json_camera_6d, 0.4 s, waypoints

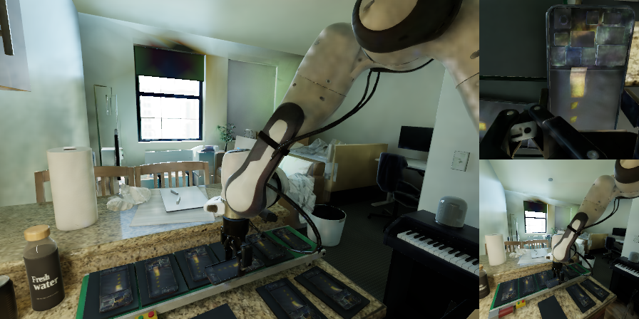R -14 313 682, -2 98 20, 51 19 -84, 75. Camera 547, 4 -98 -20
{"arm": {"position": [-0.014, 0.313, 0.682], "rotation": [0.863, -0.087, 0.498, 0.506, 0.187, -0.842], "gripper": 0.075}}

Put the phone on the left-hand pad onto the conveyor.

{"arm": {"position": [-0.014, 0.298, 0.760], "rotation": [0.135, -0.194, 0.972, 0.990, 0.055, -0.126], "gripper": 0.062}}
